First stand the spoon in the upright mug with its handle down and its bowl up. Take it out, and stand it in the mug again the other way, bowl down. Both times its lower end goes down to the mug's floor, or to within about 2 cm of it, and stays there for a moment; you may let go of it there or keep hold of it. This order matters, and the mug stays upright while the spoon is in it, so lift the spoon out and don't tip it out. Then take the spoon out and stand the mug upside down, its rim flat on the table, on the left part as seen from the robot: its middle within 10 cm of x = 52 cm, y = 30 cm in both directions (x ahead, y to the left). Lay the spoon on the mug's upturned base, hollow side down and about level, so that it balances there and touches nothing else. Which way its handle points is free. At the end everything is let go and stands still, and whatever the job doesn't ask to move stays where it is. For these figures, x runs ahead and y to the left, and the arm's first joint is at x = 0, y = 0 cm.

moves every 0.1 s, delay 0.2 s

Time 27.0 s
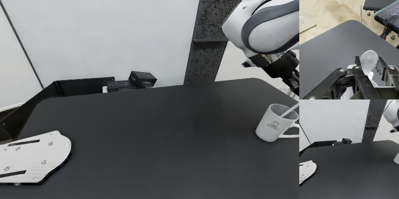C539 R627569341576555466457503410030e617463276

R493532510
R493528510
R493525510
R494521510
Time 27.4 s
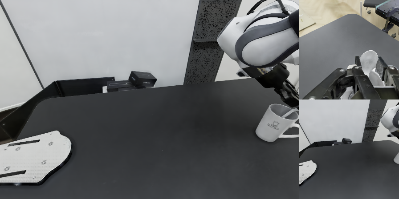C539 R626577341576555466457503410030e616467279

R495518509
R495517509
R495517509
R495517508
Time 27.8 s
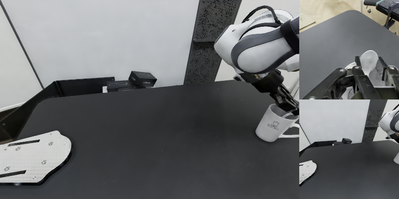C539 R625582342576555466457503410030e615470281

R495514508
R496513508
R496512508
R496510507
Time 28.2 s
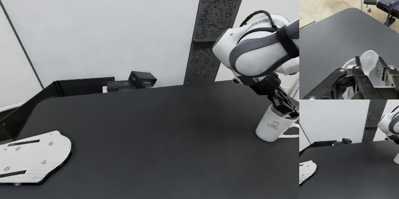C539 R625584342576555466457503410030e615472282

R496509507
R496508507
R497508507
R497508507
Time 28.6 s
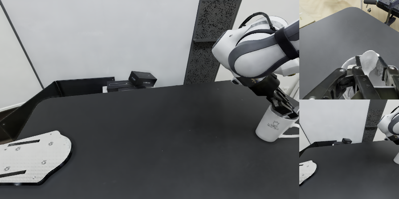C539 R625585342576555466457503410030e615473283

R497507505
R498505503
R499502502
hold
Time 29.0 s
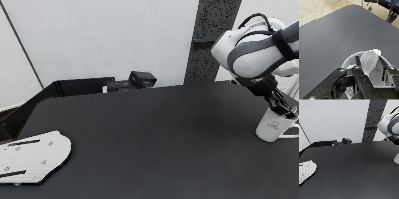C539 R624586343576556466457503410030e614473283

hold
hold
hold
hold
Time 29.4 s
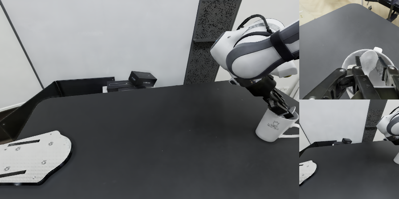C539 R624587344576556466457503410030e614473283

R502488498
R503477498
R505454496
R507434494
R508420490
R508416486497500501490
R512429491499499509490
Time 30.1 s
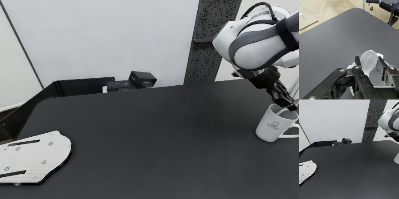C539 R625571347577556468458507410030e615467279

R516445499502498516490
R523474507504497521490
R528498514506496525490
R522509507504497520490
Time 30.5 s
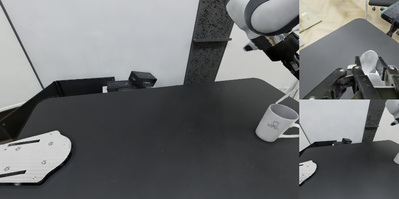C539 R630555352570566473460506409030e619458272

R517522505504496520490
R511530505505495521490
R504526501504496518490
R506528500504496519490
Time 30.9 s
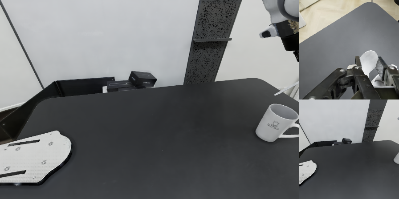C539 R636561358559578480462505408030e626454269

R505531502505496521490
R503524499505496518490
R504528498505496519490
R503532499506495521490
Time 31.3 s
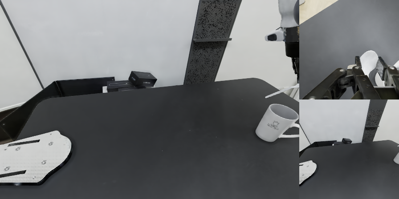C539 R639571363545588487464504407030e631454269

R500526497505496518490
R501530497505496519490
R499535499506496521490
R496531499505496519490
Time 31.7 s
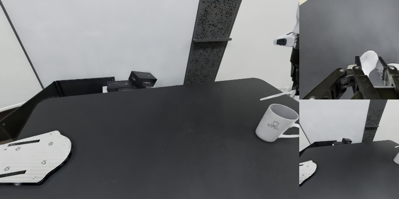C539 R642580365531595494467505406030e637454269

R498536499506496520490
R497540500507496522490
R496532500506496519490
R497536500506496519490
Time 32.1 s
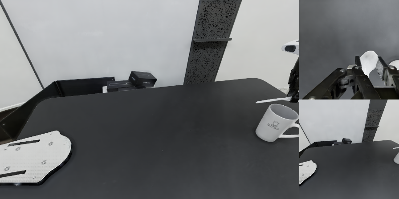C539 R643590367513599502470506405030e644457270

R496538501507496521490
R494531501506496518490
R495532501507496520490
R494532502509496521490
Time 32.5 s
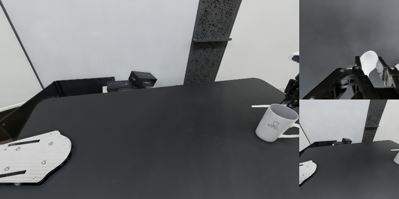C539 R644603367494599508472506404030e655463272

R493526502507497517490
R494521502505498512490
R493516502503499507490
R491512504502499505490
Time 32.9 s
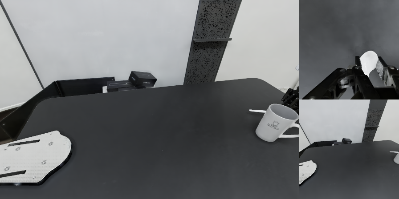C539 R645612367481597513474508404030e664470274

R491507505502499504490
R494505505502499503490
R495502505
R496500504
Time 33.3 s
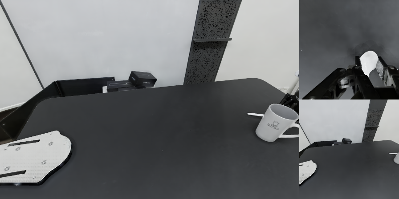C539 R643615367479597514474508404030e666474274

R496498504501500502517
R496498503501500502517
R496498503501500502517
R496498503501500502509
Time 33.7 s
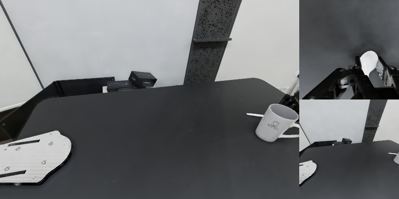C539 R643616367478597514474508404038e667474275

R496498503
R497498502
hold
hold
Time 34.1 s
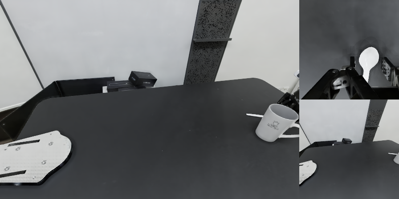C539 R642615368477596514474508404047e666474275

hold
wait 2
R501487499
R501474499
R500467499497500493500
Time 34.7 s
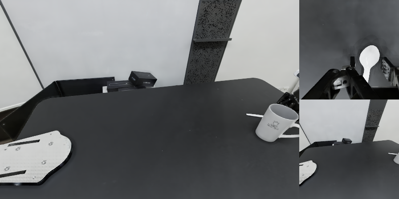C539 R642614368476596515474509404047e666473274

R500463496493500485500
R490452495490500479500
R482441497488501473500
R471437501488502471500
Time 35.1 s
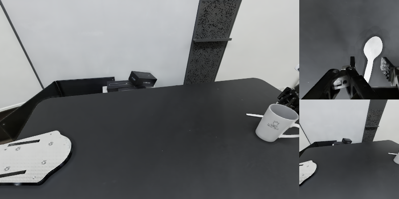C539 R640608370481597513475508404047e660469274

R466438504489503469500
R466457506490504471486
R469477508492504473486
R477492509493504476489
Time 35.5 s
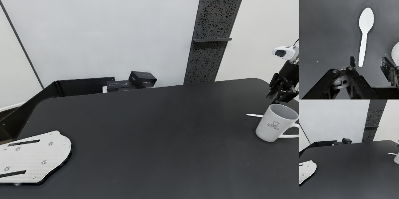C539 R626592371505600502478503403044e642462275

R489509509494504479500
R498519510496504481500
R505523510497504483500
R507521510497504485500
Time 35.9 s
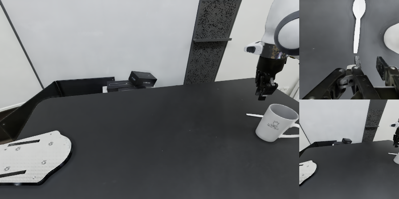C539 R615592372523597495478500403032e630464278

R507515510498504486500
R507509510499503487500
R508502509500503489500
R509500508500503488500
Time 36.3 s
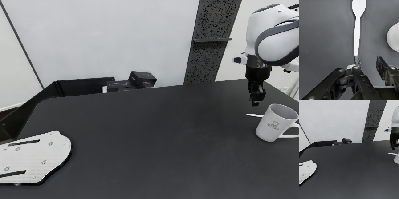C539 R614600373531595491477498403032e625471283

R511500507499503486500
R511501506499502484500
R510503506499502484500
R509502506499502485500
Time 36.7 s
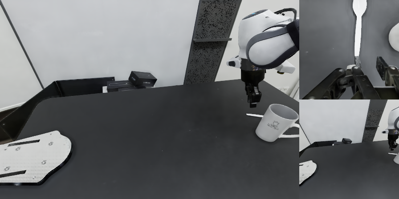C539 R614602373537592488476497403032e622475285

R509499507500502488500
R510495508501503490500
R511492507502503492500
R512491507503502492500
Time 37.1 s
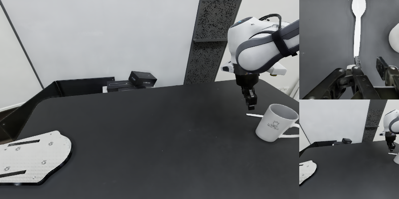C539 R613604373543589486476496403032e619479287

R512490505503502492500
R508492503502502494500
R504495501501501496500
R501498501
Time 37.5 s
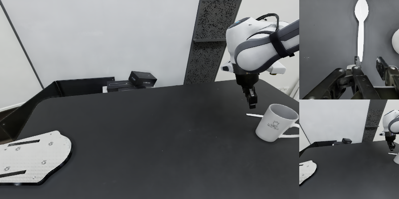C539 R616603374547587486474499403032e618480287

R501500500
hold
hold
hold
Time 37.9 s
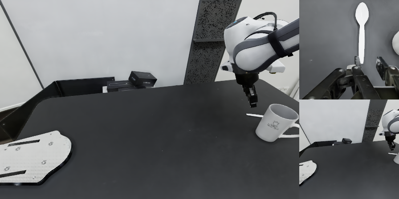C539 R616602374549586487474500403032e617481288

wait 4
R504511499500501501500
R508520499
R508521499500502501500
R508524501
R507523503502502501500
R506521504502502502500
